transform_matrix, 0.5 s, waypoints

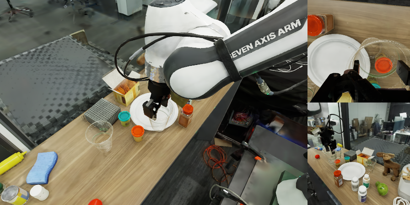R 507 120 183, 4 -1 -100, -9 100 -2, 58. Camera 285 415 644, 42 -51 -75, -77 -64 0
matrix: -0.996 -0.087 0.036 0.507 -0.088 0.996 -0.015 0.120 -0.034 -0.018 -0.999 0.183; gripper: 0.058

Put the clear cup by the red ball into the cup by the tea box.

matrix: -0.992 0.129 0.002 0.627 0.129 0.992 -0.003 -0.005 -0.002 -0.003 -1.000 0.226
